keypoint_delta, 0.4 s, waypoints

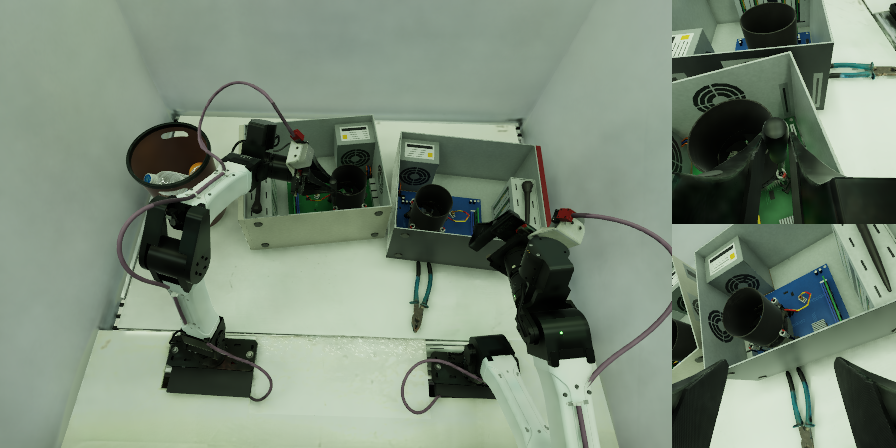R 326 708 360, 16 38 91, 84 43 -33, 88. L -8 778 534, 98 14 -13, -14 10 -98, 17. Camera 990, 0 88 48, 100 0 0

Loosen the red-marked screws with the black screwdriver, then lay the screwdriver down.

R500500500496498502504501499 L500510498502498519497501485
